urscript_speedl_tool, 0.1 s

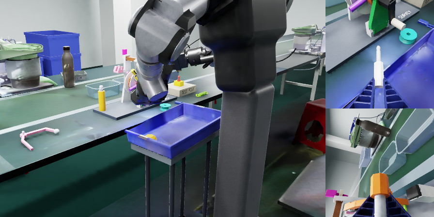R -19 299 1544, -95 21 23, 27 91 31, 14. L -60 385 1160, -9 53 85, 99 -3 12, 14. Camera 473, 0 33 94, 100 -1 0

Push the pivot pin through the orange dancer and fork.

speedl(in_tool([0.000, 0.000, 0.000, 0.00, 0.00, 0.00]), a=5) # right
rq_move(255) # right
speedl(in_tool([0.077, 0.052, -0.056, 0.25, 0.05, -0.11]), a=5) # left
rq_move(255) # left
